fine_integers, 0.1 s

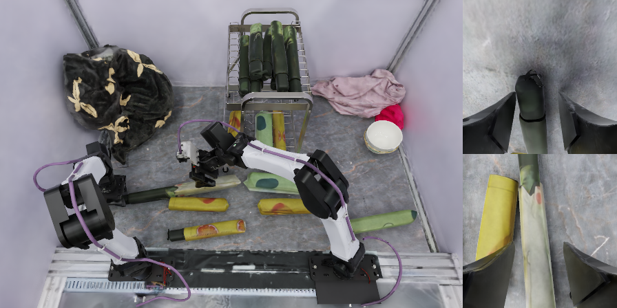R 277 144 92, -8 76 -65, 100 9 -2, 58. L 234 414 20, -3 23 -97, 100 8 -1, 50. Camera -158 12 962, 51 2 -86, 0 -100 -2
27743,14426,9167,-16214,-17558,-7350,5760,23401,41383,2004,-20048,-21736,-2230,4973

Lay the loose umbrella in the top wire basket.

27743,14426,9165,-16214,-17558,-7349,5768,23344,41450,2095,-19918,-21751,-2260,4960
